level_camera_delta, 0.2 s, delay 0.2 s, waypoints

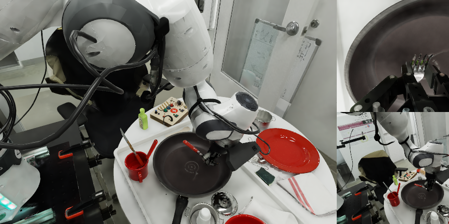R 159 671 517, -15 97 17, -79 -2 -61, 24. Camera 751, 0 64 77, 100 0 0

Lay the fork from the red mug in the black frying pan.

R506550510505497502477
